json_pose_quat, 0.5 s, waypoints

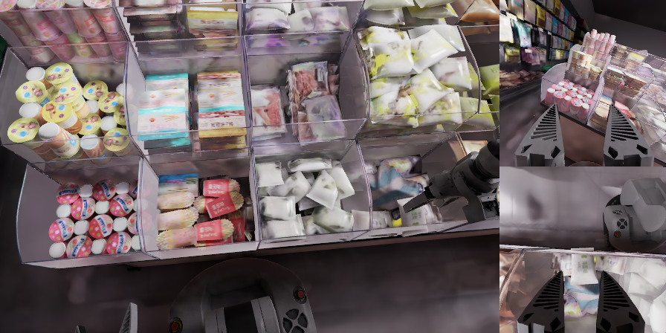R 306 -560 157, -5 1 -100, 7 100 0, 88. L 214 271 231, 93 2 -35, 14 -94 30, 119. Base. Camera 196 -15 948, 38 -12 -92, -22 -97 3
{"right": {"position": [0.306, -0.560, 0.157], "rotation": [0.024, -0.036, -0.999, -0.002], "gripper": 0.088}, "left": {"position": [0.214, 0.271, 0.231], "rotation": [0.085, 0.811, 0.143, 0.562], "gripper": 0.119}, "base": [0.000, 0.000, 0.000]}

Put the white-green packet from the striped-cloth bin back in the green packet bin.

{"right": {"position": [0.307, -0.561, 0.160], "rotation": [0.023, -0.037, -0.999, -0.001], "gripper": 0.089}}
